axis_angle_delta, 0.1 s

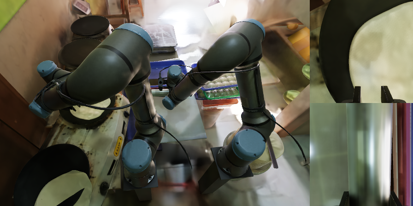R 541 -12 68, 34 -3 -94, 94 -7 34, 48. L 365 569 208, 7 -3 -100, 76 -64 7, 28. Camera -260 182 1013, 60 -6 -80, -10 -99 0

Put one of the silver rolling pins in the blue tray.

right position: 0.2 0.1 1.8; rotation: 0.66 -0.75 -0.01 0.4; gripper: 0.7
left position: 0.0 0.0 0.0; rotation: 0.88 -0.43 -0.19 0.1; gripper: 2.8
